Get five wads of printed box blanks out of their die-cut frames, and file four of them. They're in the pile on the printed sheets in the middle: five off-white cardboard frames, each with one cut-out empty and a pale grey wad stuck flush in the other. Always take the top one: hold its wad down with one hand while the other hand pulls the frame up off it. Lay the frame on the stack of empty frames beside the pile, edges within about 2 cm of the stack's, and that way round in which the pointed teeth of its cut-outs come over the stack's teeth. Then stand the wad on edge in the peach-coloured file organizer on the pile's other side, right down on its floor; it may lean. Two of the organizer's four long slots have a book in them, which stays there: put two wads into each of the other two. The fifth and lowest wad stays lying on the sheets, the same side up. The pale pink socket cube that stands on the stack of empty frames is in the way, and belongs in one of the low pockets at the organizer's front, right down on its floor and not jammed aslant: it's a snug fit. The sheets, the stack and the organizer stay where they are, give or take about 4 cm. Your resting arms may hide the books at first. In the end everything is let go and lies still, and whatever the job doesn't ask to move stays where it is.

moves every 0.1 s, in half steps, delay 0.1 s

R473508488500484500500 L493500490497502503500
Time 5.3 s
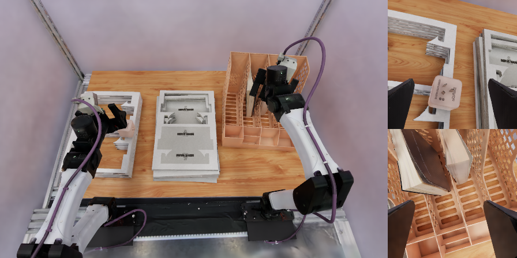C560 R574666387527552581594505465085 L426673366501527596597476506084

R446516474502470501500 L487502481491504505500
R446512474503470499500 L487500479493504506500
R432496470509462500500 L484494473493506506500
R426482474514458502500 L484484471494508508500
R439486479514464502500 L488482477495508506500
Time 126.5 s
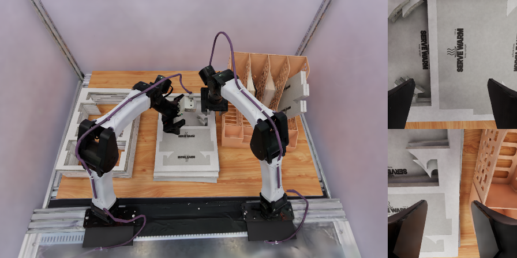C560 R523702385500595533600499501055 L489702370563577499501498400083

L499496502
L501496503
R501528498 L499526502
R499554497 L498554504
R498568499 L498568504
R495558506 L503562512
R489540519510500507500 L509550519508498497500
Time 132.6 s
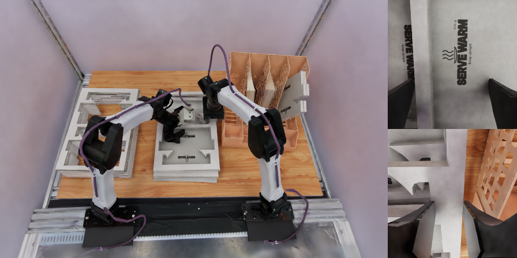C560 R524716384503596527600497501034 L489720369564577498502496400084

R497490507505500504490 L497498507
R497492507 L499498506
R498494505 L500498504
R498494505 L500498504
R498494505 L500498504
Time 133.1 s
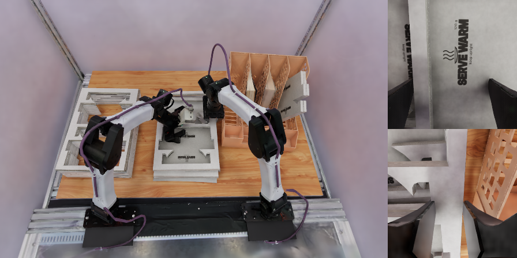C560 R523715384502596527600498501034 L489720369563578499502497400084

R497494503 L500498504
R497496501 L500498504
R500496500 L500498504
hold
R502504496
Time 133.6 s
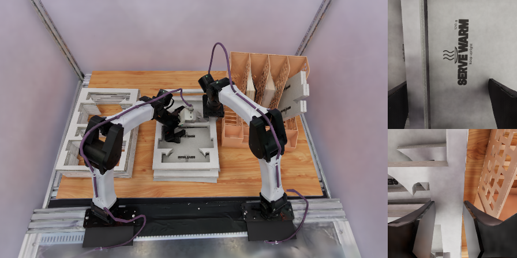C560 R523714385500595530600499501034 L489720369563578499502497400084

R502508496
R502508496
R502508496 L501478507
R503508497 L500462509
R503508497497498501490 L502452510
R503508497 L503460512
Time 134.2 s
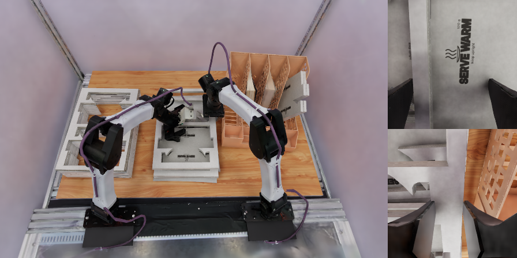C560 R523714385500595530600500501034 L489718372562579502503501400084

R503508497 L502480496489504495500
R502504501 L499498487482504496500
R501502503 L496508479477504497500
L498506475477504497500
L501498474478504495500
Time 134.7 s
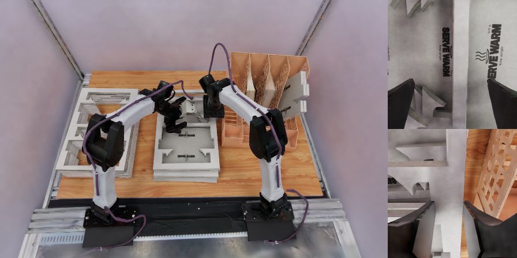C560 R523715385500596529600500502034 L490715380561579508503508400084

R502502501501500503490 L501494472478504495500
L501498468478502495488
L502502461478502495488
R500494500 L500504456478502495469
R497492501 L500502456478502495477
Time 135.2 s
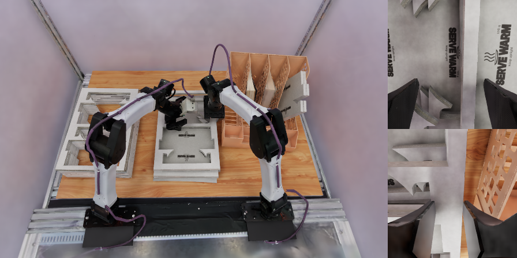C560 R524716385499596528600500502034 L490716382561579508503508400070

R497492501 L500502456478502495484
R498492499 L501502459479502493500
R499494497 L501500459479502493500
R499496497 L502502457479502493500
L501502459479502493500
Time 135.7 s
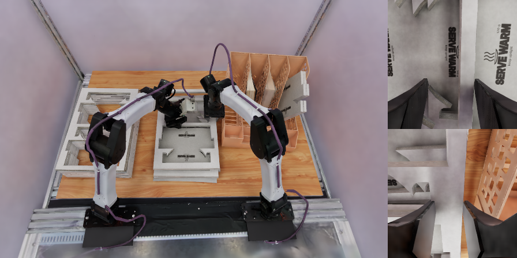C560 R524715386498595530600501501034 L490716382561579507503507400051

L503500460481504494460
L504498467484502493460
L505494478489502495460
L505492494495500496487
L503492497499500497489
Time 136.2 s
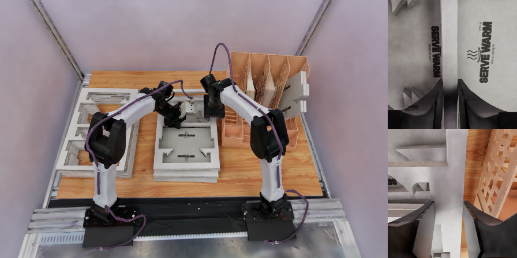C560 R524715385498596529600501502034 L489717377562579500501499400013

L503492497499500497489
L504492500499500497489
L504492500
L504492502
R500500504 L504492502
R500500504 L504492502
R500500504 L503492503
R500500504 L503492503
R500500504 L503492503
R502500505 L503492503
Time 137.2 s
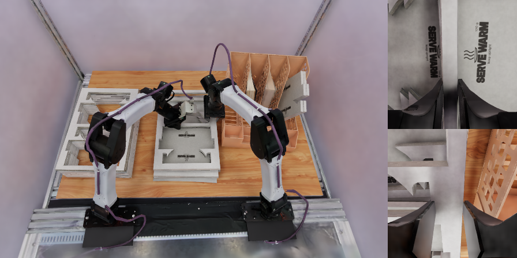C560 R524715385498596528600502502034 L489717376562578499501497400013

R502500505 L503494503
R500500504 L505494504
R500500504 L505494504
R500500504 L505494504
R500500504 L505496504
R500500504 L505496504
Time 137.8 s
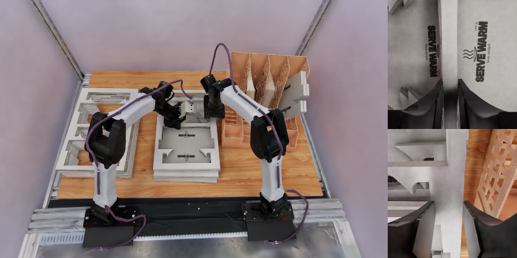C560 R523715385498596528600502502034 L489717376562578499501497400013

R500502504 L505496504
R500502504501500498519 L505496504
R500502504501500498519 L505496504
R501502503501500498518 L505498502
R505506498 L501500503
R509510491495502496500 L498504504
R509510489494502495500 L498504504
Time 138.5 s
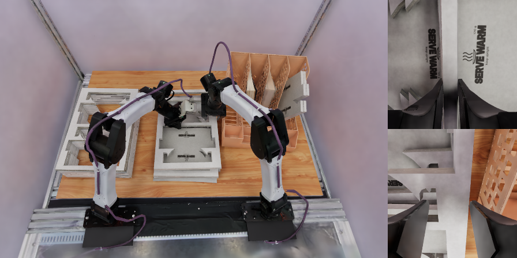C560 R523714387496595531600503502051 L490716376564577498502496400013

R508510488494500495500 L498504504
R508480488495500498500 L498504504
R507448490 L498504504
R505432494 L498504504
R506408492502500501500 L497466503504498502490
